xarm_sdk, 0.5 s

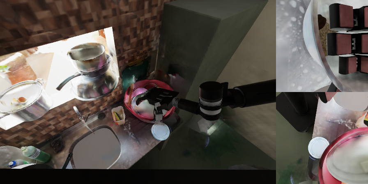R 476 -89 393, -29 78 -55, 82 -9 -57, 117, tips -37 84 167, 69 210 227, 67 239 202, 66 258 170. L 199 485 34, 89 -19 -41, -3 -93 37, 0, tips -16 -100 158, -18 -109 129, -27 -106 87, -26 -124 62. Base. Camera 113 -1 1010, 66 1 -75, 1 -100 -1
right.set_servo_cartesian([476.5, -88.9, 393.3, -134.2, -38.0, 51.2])
right.set_gripper_position(850)
right.move_thumb(-36.8, 84.5, 167.4)
right.move_index(68.8, 210.4, 226.9)
right.move_middle(66.7, 238.6, 202.5)
right.move_ring(65.7, 257.6, 169.9)
left.set_servo_cartesian([198.7, 485.0, 34.4, 138.1, -56.5, 35.1])
left.set_gripper_position(0)
left.move_thumb(-15.6, -99.6, 158.3)
left.move_index(-18.2, -108.8, 128.5)
left.move_middle(-27.0, -105.8, 87.3)
left.move_ring(-25.9, -123.6, 62.5)
base.move(0.0, 0.0, 0.0)

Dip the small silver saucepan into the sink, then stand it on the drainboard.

right.set_servo_cartesian([476.4, -89.2, 393.3, -134.2, -38.0, 51.2])
right.move_thumb(-37.3, 84.6, 166.9)
right.move_index(68.7, 210.4, 226.9)
right.move_middle(65.9, 238.5, 202.4)
right.move_ring(65.9, 257.7, 170.0)
left.set_servo_cartesian([190.2, 477.6, 33.2, 138.2, -56.5, 35.1])
left.set_gripper_position(233)
left.move_thumb(-19.0, -99.5, 156.8)
left.move_index(-31.4, -129.8, 147.8)
left.move_middle(-37.6, -149.6, 123.5)
left.move_ring(-37.1, -166.7, 96.2)
